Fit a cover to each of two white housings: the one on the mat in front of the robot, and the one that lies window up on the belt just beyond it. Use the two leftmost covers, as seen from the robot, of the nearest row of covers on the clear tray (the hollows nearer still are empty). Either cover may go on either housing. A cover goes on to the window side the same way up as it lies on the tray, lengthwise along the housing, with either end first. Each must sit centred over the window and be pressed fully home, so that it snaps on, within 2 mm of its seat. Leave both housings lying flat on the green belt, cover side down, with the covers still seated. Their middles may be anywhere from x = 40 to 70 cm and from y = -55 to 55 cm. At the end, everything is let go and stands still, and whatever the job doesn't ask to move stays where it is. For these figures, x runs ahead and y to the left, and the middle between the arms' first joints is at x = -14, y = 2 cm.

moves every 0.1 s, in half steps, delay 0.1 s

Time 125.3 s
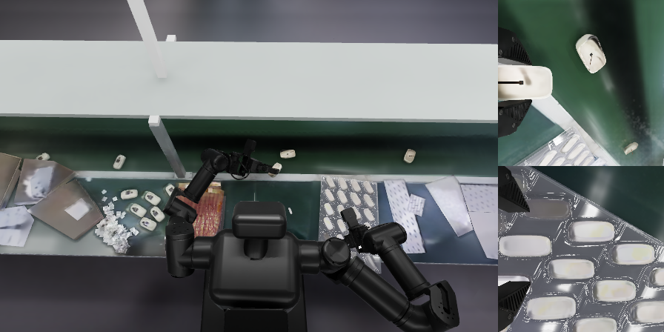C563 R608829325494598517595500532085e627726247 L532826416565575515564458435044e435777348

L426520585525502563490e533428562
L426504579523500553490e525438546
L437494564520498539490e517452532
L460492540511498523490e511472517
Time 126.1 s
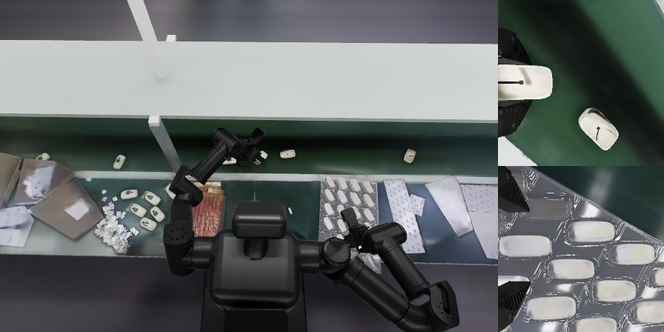C563 R608829325494598517595500532085e627726247 L516827433529591530573499432044e442763359

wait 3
L498508501
L500516500
L499522498
L497524497e491492504
L497526497e489488504
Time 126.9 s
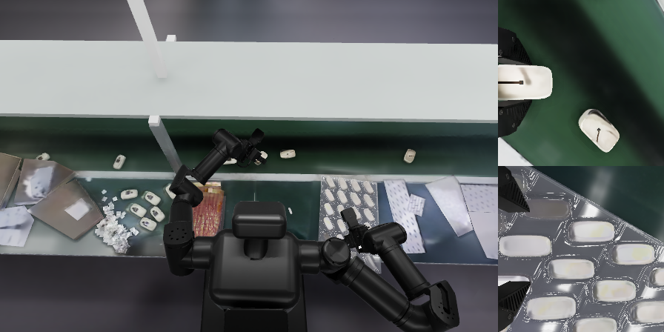C563 R608829325494598517595500532085e627726247 L517831433530590530573498431044e441763359

L491522504
L496516501
L500514500
L498508501501500502519
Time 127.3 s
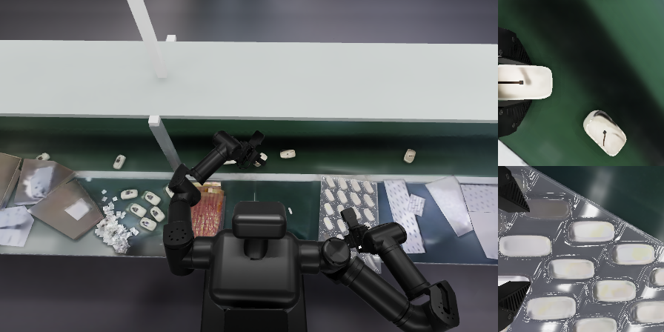C563 R608829325494598517595500532085e627726247 L516834434529591530573499431044e440762360

L498504501501500502519
L497494499500500500517e492484507
L501480497500500500508e489478511
L494472507501498502540
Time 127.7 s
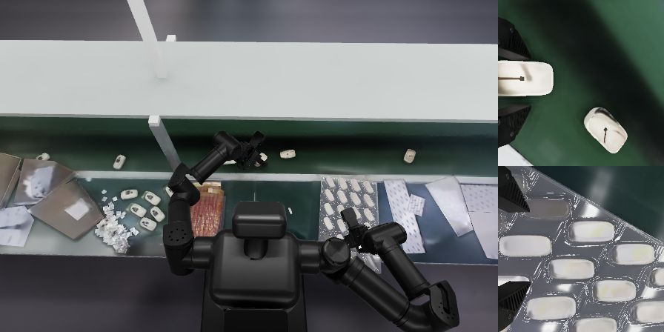C563 R608829325494598517595500532085e627726247 L516833433529591530573499432061e440761360

L499468503500500500540
L500468500500500500538
L503468501502500499520
L501480502502500499508
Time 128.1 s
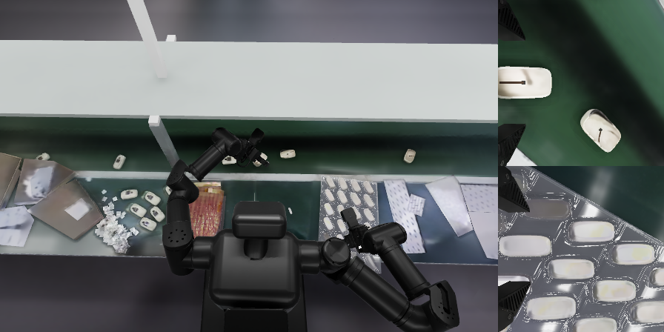C563 R608829325494598517595500532085e627726247 L515827433529591530573500432106e439758362

L500492500e493486505
Le493488505
L495500504
hold
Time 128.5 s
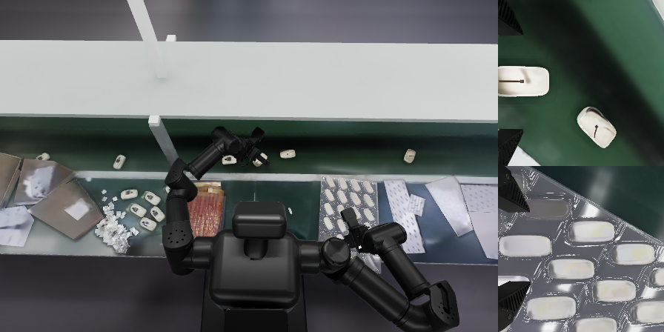C563 R608829325494598517595500532085e627726247 L516826433529591531573500431108e438757362

hold
hold
hold
L501500502e501498502
L499500509502502499500e499494503
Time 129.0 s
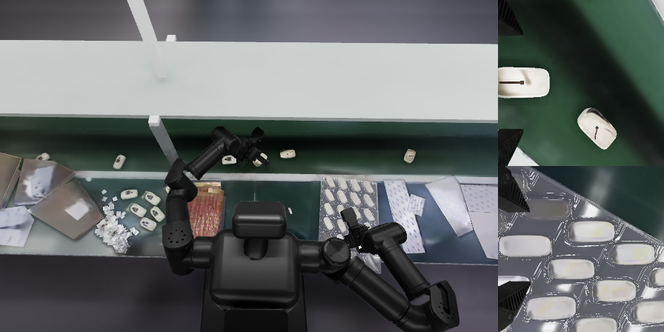C563 R608829325494598517595500532085e627726247 L515826434529591531573500432108e438756362

L498500516503504497500e493488505
L491502527506508498500e490482506
L484502534508510499500e488478507
L482500535508514499500e483474507
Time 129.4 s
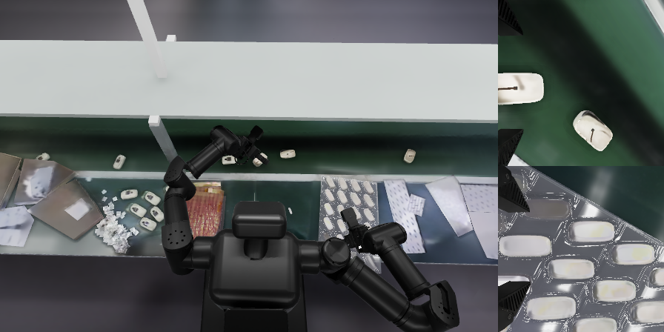C563 R608829325494598517595500532085e627726247 L515826438533589532569500428108e436753363

L473502534508518499500e481470507
L466500533509522501500e479468506
L453502529508526503500e476466505
L447502519505530507500e476466505
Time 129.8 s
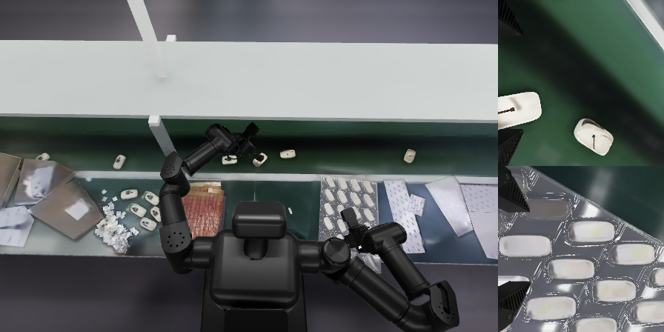C563 R608829325494598517595500532085e627726247 L510825444540586531556503417108e432748364

L435504509502532510500e475466503
L428506498500532511500e475466501
L418508489497532514500e472468500
L413510481494532517500e476470499
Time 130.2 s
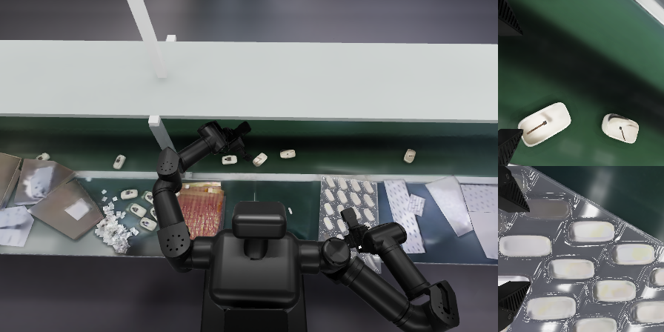C563 R608829325494598517595500532085e627726247 L497826443540589520534506406108e427741365

L413508476491530516500e478474498
L416506473491526516500e480476497
L423504474491520514500e481480497
L443502480492514512500e488486498
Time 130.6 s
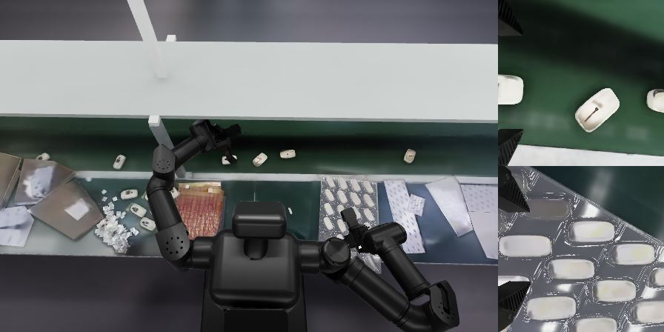C563 R608829325494598517595500532085e627726247 L481828437534594507515502401108e423737364

L463502489495508509500e493492498
L485502495e497496499
L496500500
hold
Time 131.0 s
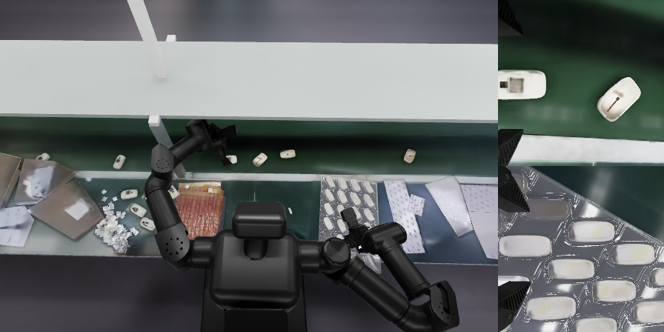C563 R608829325494598517595500532085e627726247 L477828436530595504512500401108e422736364

hold
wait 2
L499508498500500500462
L501516497500500500462
L503522497500498500466
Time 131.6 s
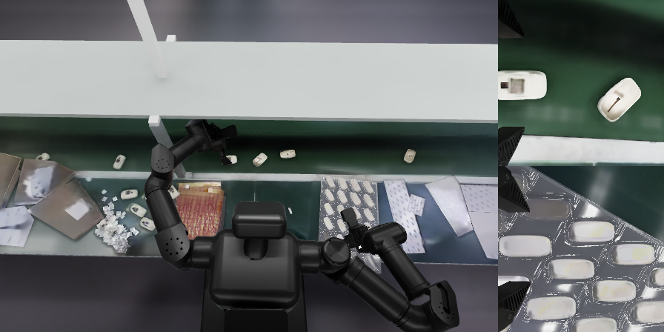C563 R608829325494598517595500532085e627726247 L476829436530595504512500401089e422736364

L502526495500498500481
L504524494
L504522494
L505520496
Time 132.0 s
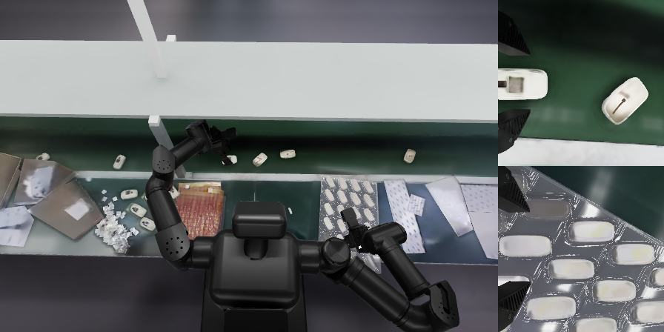C563 R608829325494598517595500532085e627726247 L477833436530595504513500401070e423738364

L504520499
L502512499500500500460
L502506499500500500460
L502502499500500500460
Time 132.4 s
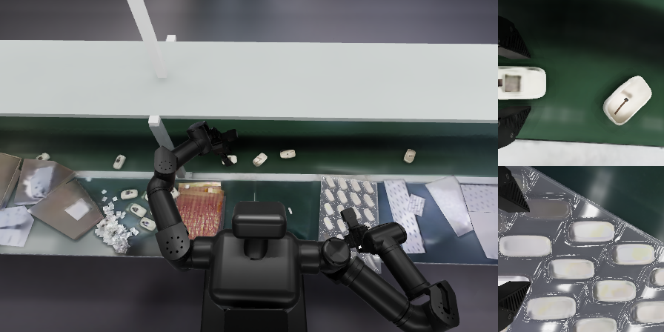C563 R608829325494598517595500532085e627726247 L477835435530595504513500401044e423739364

L502502499500500500460
L502502499500500500460
L502502499500500500460
L502490499
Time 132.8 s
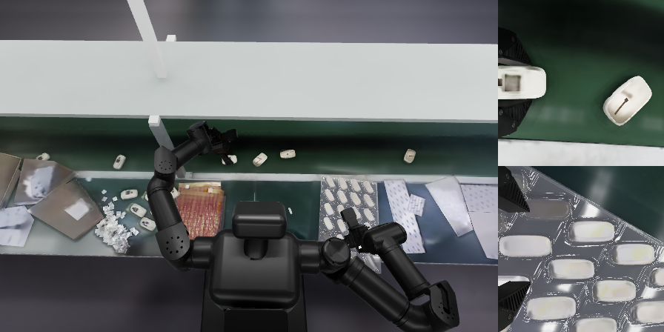C563 R608829325494598517595500532085e627726247 L477835435530595504513500401044e423739364

L500478500
L500468500
L498466501
L500466500
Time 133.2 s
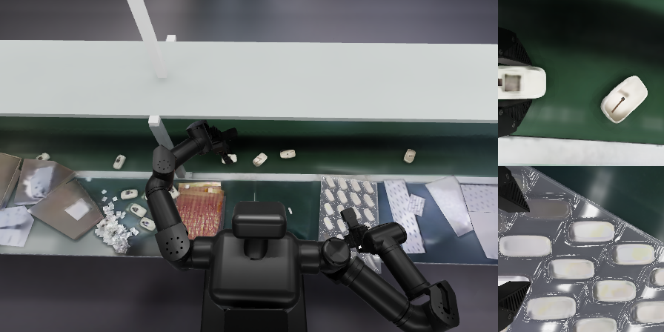C563 R608829325494598517595500532085e627726247 L477831435530595504513500401044e422737364

L501466502
L501464502
L503466501
L501478502
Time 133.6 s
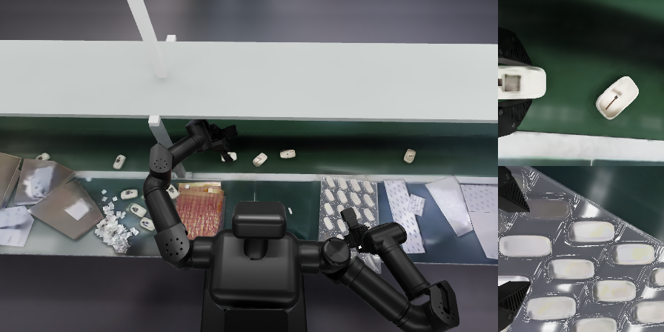C563 R608829325494598517595500532085e627726247 L477825435530595504513500401044e421734364

L500490500
hold
hold
hold
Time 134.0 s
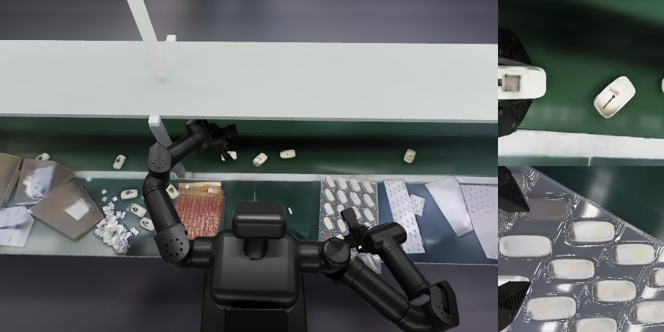C563 R608829325494598517595500532085e627726247 L477824435530595504513500401044e421733364

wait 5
L519502493500504500490e504502500
L562508467499510498490e515502505
L618516429499520498490e528504510
L660520389497528499490e542506514
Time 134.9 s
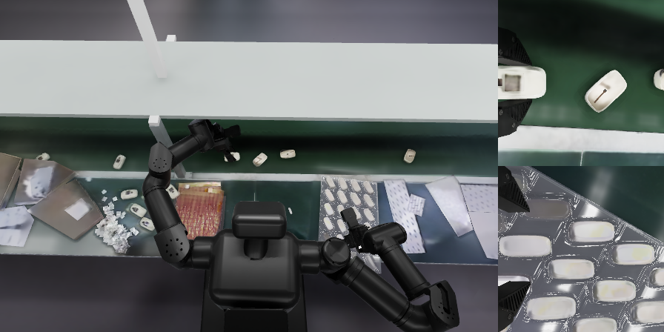C563 R608829325494598517595500532085e627726247 L488825430531595503507500400044e423733365

L672518359497534499490e549508515
L657514343500536500490e548506513
L626510347500534500490e543506511
L592506369500528500490e535506508
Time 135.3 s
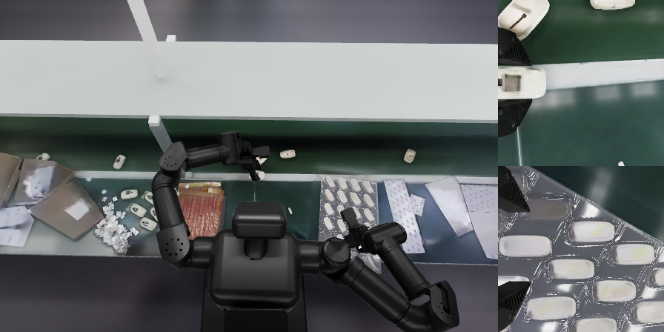C563 R608829325494598517595500532085e627726247 L519827401531595495484500401044e431734367

L552504415500518500490e523504504
L522502463500508500490e510504503
L506502493
hold
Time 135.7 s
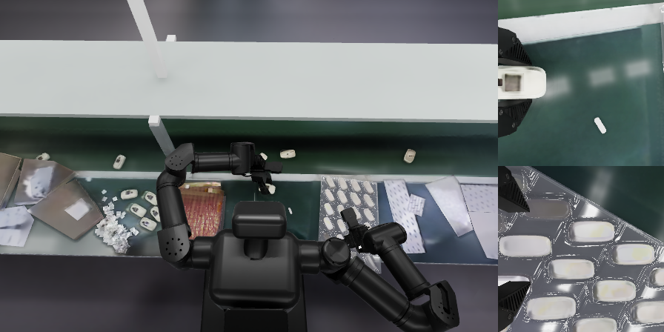C563 R608829325494598517595500532085e627726247 L525827390530595492477500403044e435735368

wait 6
L498512501
L498524501
R498506501500502500461 L499532498
R498514501500504500461 L499532496
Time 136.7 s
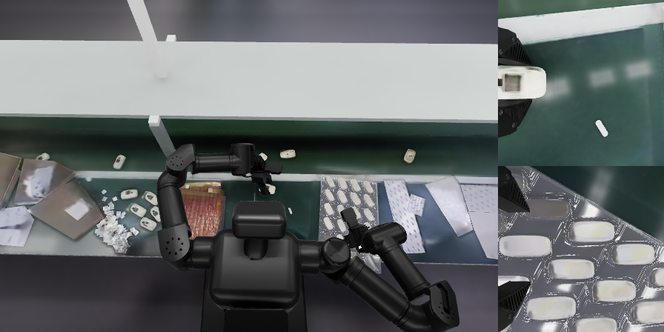C563 R608829325495598517595500532079e627726247 L526831390530595493477500403044e435736368

R498516501500502500468 L499524496
R499516503500500500486 L497516499
R499510503500500500460 L499508498500500500519
R499504503500500500460 L499504498500500500519
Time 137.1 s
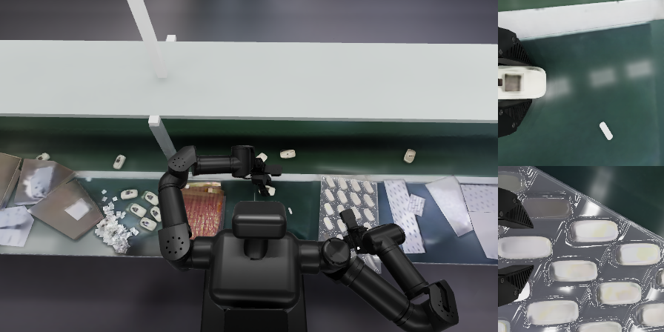C563 R608832325495598517595499531039e627727247 L526834390530595493477500403044e436738367

R498500501500498500462 L499502498500500500517
R503500501500498500475 L499502498500500500508
R503502501500500500474
R503502501500500500474
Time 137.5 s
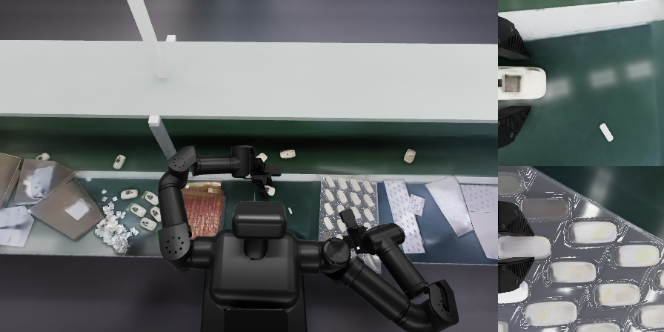C563 R607832325494598517595500531027e627727247 L526834390531595493477501403061e436738367

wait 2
R503490501 L497496499
R503478501 L500492500
R503474501 L499490503
R503476501 L499490503
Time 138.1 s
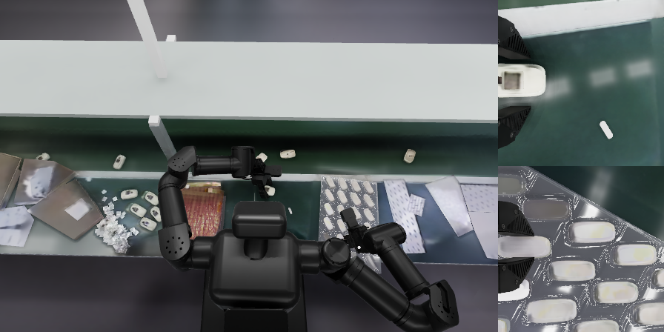C563 R607829325494598517595500531027e627727247 L526834390530595493477500403061e436738367

R501478502 L501490502
R501480502 L501490502
R503482503 L501488502
R503484501e501484502 L501490502
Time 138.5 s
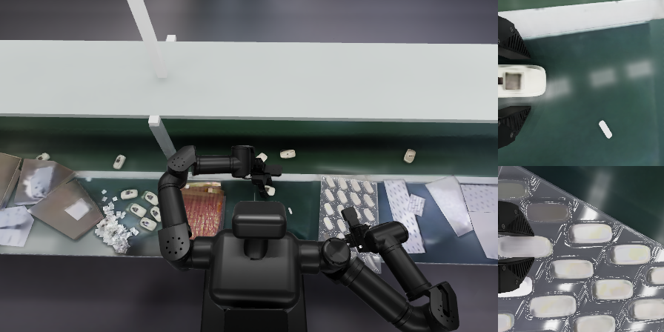C563 R608825325494598516595500531027e627725246 L526833390530595493477500403061e435738367

R501488502e503484503 L499492503
R502494499 L499488503500500500540
L499486503500500500540
L501484504500500500537
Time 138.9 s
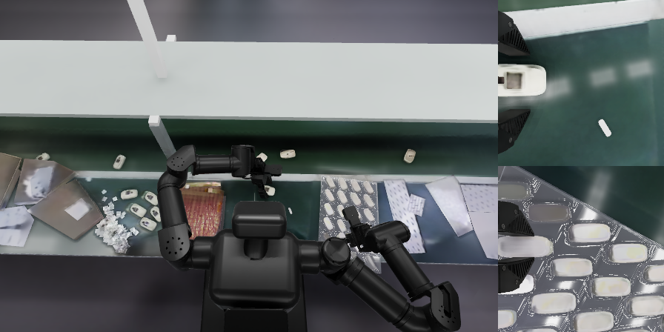C563 R608824325494598516595500531027e626724246 L526832390530595493476501403088e435737368

L501486502500500500519
L501486502500500500508
L501486502
L501486504e496504500
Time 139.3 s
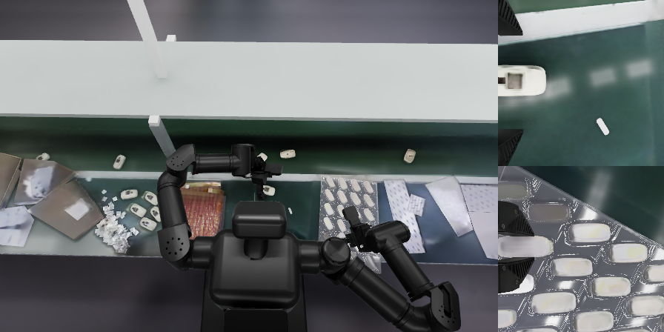C563 R608823325494598517595500531027e626724246 L525830390530595493476500403108e435736368

L501486502e496504500
L502488499
L500490500
Re504490505 L501488502
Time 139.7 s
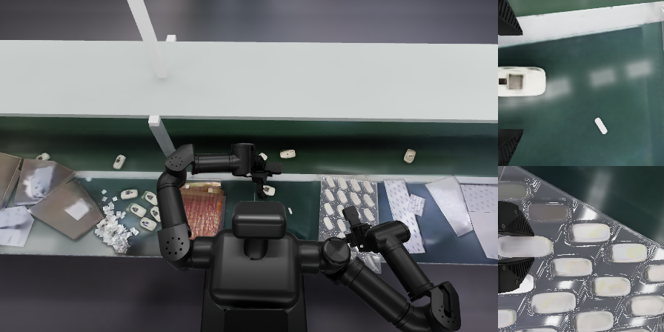C563 R608823325494598517595500531027e626723246 L526828390530595493476500403108e435736368

Re504490505 L501486502
L501488502
L499492503
L499494503
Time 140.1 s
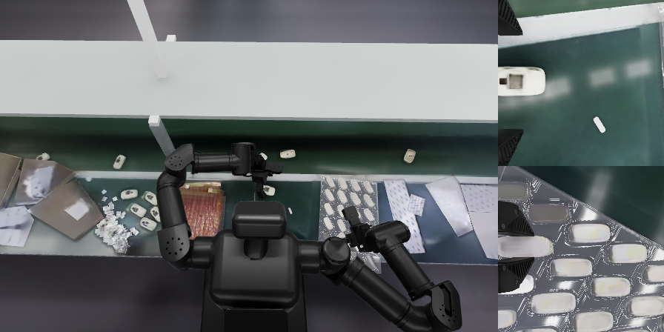C563 R608823325494598517595500531027e627722246 L526827390530595493476500403108e434735368

L501494502
L501496502
L501496502
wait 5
L503498492496498495500e492506497
L514490471485494484500e473520491
L526476447470488469500e448540482
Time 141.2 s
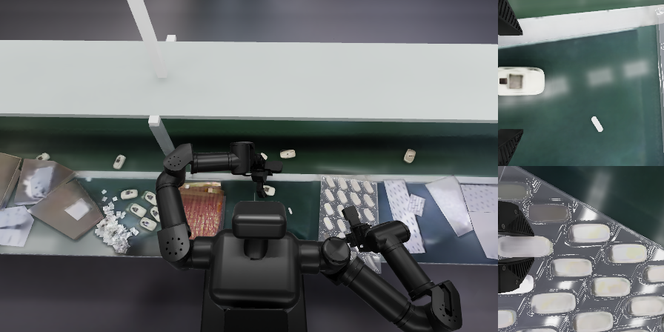C563 R608823325494598517595500531027e627722246 L527825388535593489478497402108e430737366

L533454435457480452500e425556467
L526424447453470441500e405566450
L507396474453462435500e393568431
L481372507456458432500e388560413
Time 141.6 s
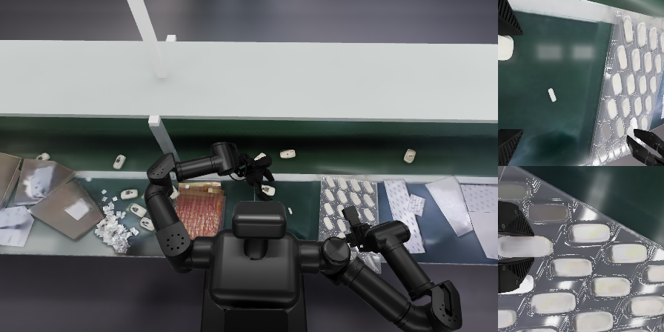C563 R608823325494598517595500531027e627722246 L532809377571565473491471405108e414747356

L446364543463450433500e389544400
L411364568469446439500e394524389
L381374579478446449500e404504388
L368386580486448458500e418486395
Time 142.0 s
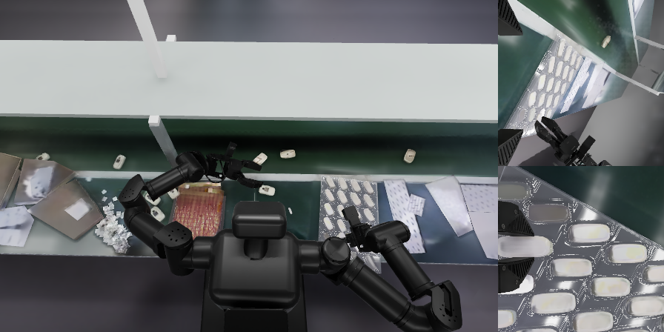C563 R608823325494598517595500531027e627722246 L515780390598521495507450414108e393752337

L371402571491454467500e433474408
L387422556495462476500e451468425
L414446538496472484500e466470447
L448470521497484493500e481480469
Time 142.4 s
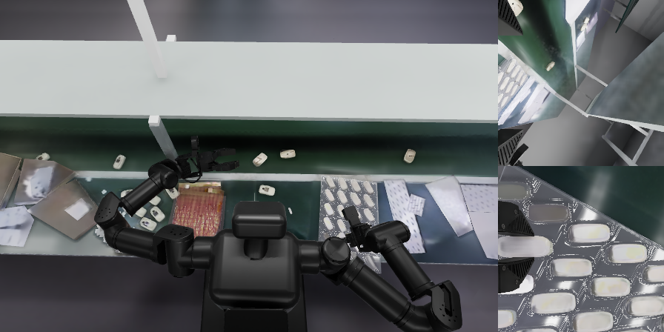C563 R608823325494598517595500531027e627722246 L492762403597502523520443420108e382748321

L481492506e494494490
hold
L502504499
L502504499
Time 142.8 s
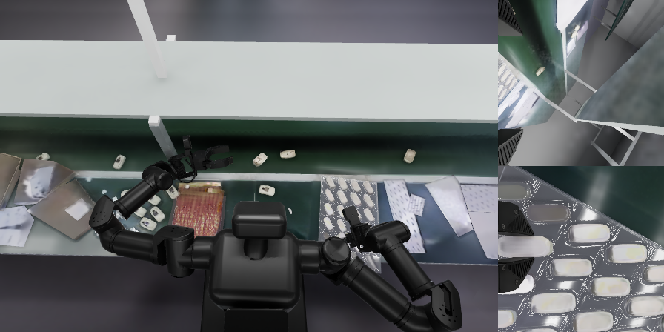C563 R608823325494598517595500531027e627722246 L489760403597502525521443421108e380746318

L502504499
hold
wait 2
R499500503e504502505
R498502512500496500490e511504517
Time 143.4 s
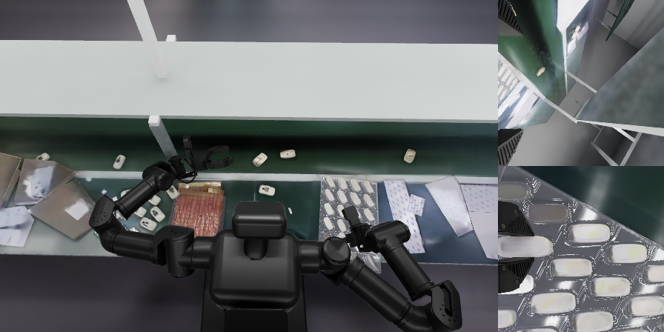C563 R608823325494598517595500531027e628722248 L489761403597502525522443421108e380746318

R497504525500492500490e522504534
R494506539498486501490e533506551
R491506553498482501490e539508571
R486508563500478500490e539508583
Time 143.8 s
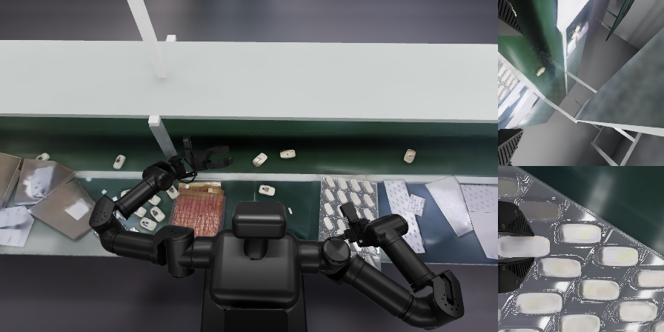C563 R607825332493599515592501539027e633723257 L489761403597502525522443421108e380746318

R479508573500476500490e538508597
R470508583499472503490e536510613
R460506593499470503490e529510626
R450504597500468500490e520508636
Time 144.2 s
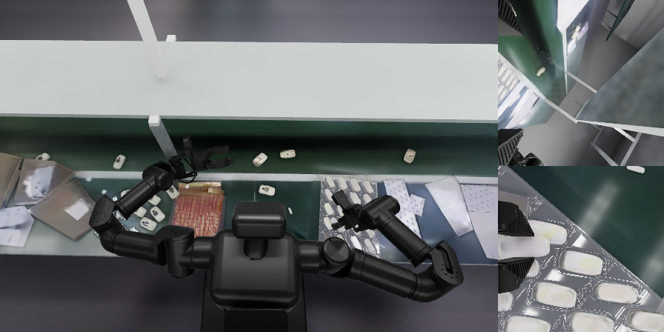C563 R601826348489599513583502556027e639725279 L489761403597502525522443421108e380746318

R434502599500466500490e506506646
R421502600500466500490e492506649
R408502594500466500490e478506651
R397500588500466500490e461504647
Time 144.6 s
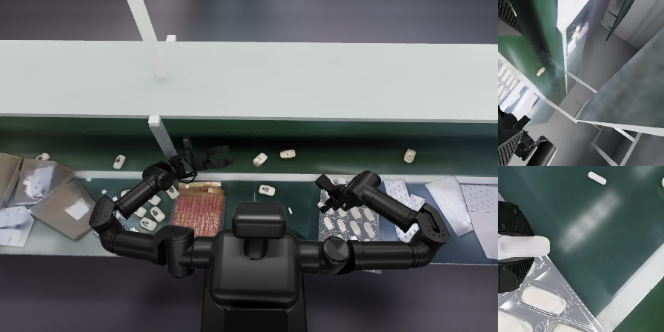C563 R586827368486599510567502574027e638726307 L490761403597502525522443421108e380746318

R389494585502466499490e449498643
R379492576502466499490e435498635
R374492561500466500490e426498624
R374490550502468499490e419496610
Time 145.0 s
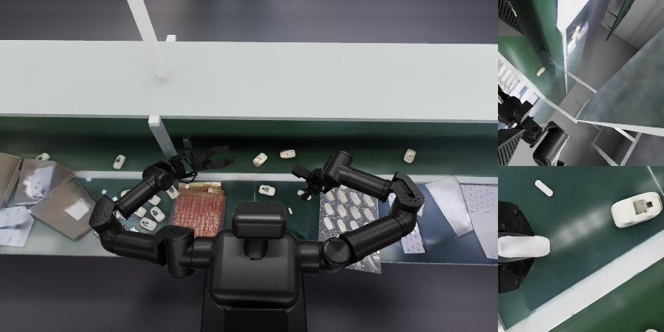C563 R562826383484598507548502588027e627726333 L490761403597502525522443421108e380746318

R379490542502472499490e415494596
R384490529502474499490e416494581
R394490520502478499490e421496566
R407490511500482500490e428496552
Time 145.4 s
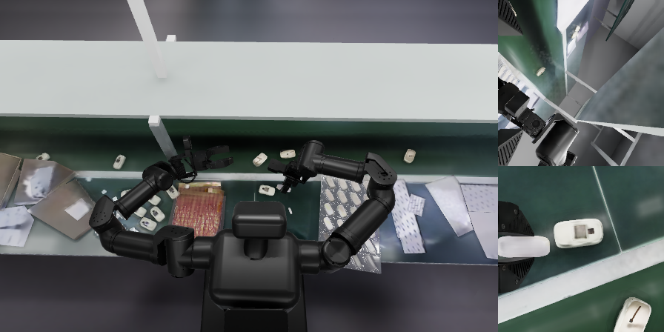C563 R539824389483598505531500595027e612725350 L490761403597502525522443421108e380746318

R425492506500484500490e440496539
R445494502502488499490e455496527
R468496502502494499490e474498515
R488498503e488498507
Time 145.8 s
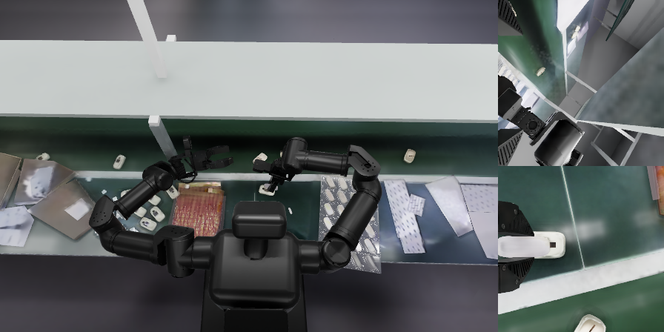C563 R527823390483598504523500597027e603725356 L490761403597502525522443421108e380746318

hold
hold
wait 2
R498508501
R494518500
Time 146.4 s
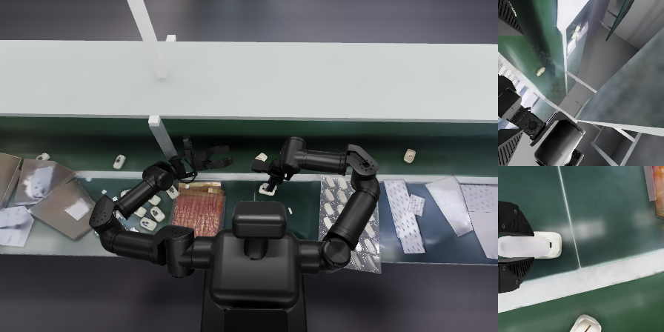C563 R526823390483598504523500597027e601725357 L490761403597502525522443421108e380746318

R491524499
R492524497
R491524499
R491524499
